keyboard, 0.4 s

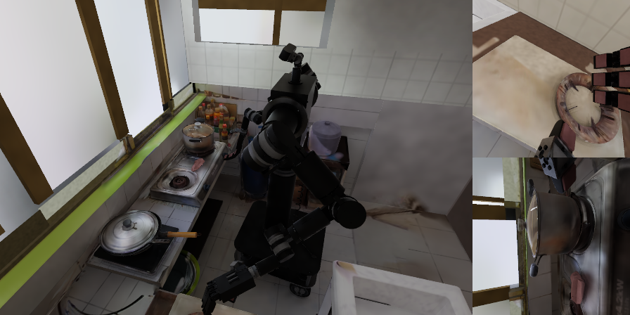R -71 1025 1758, -31 50 81, -58 57 -58, 116, tips -36 85 168, 79 208 224, 56 235 200, 54 254 168. L -34 1054 498, -55 78 29, 38 -7 92, 82, tips -27 -96 159, -5 -184 190, -12 -204 163, -11 -222 133. Camera 1226, 0 56 83, 100 0 0

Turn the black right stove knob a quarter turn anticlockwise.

R> d36 s10 x1 index -13 1 2 L> x1
